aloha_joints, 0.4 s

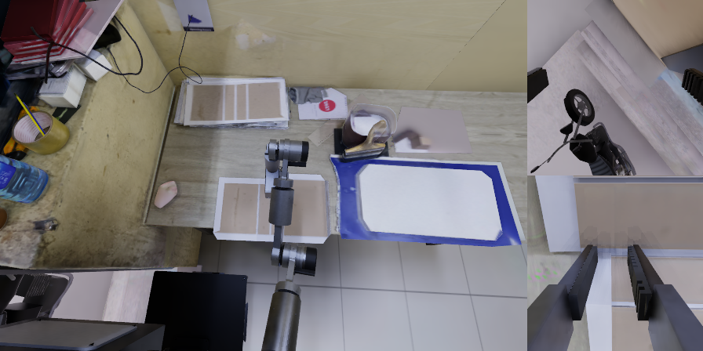R joints 150 -80 -94 -56 9 114 86, 509 -367 23, 4 -1 -100, -100 -1 -4, 21. L joints -155 -48 102 -130 -90 143 -24, 339 477 339, 31 0 -95, -63 -74 -21, 92. Camera 216 -367 886, 35 4 -94, 4 -100 -2
[-2.697, -0.842, 1.785, -2.273, -1.572, 2.496, -0.422, 1.00, 2.623, -1.394, -1.635, -0.975, 0.155, 1.990, 1.504, 0.23]

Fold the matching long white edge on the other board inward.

[-2.697, -0.842, 1.785, -2.273, -1.572, 2.496, -0.422, 1.00, 2.629, -1.400, -1.618, -0.956, 0.136, 1.985, 1.498, 0.35]
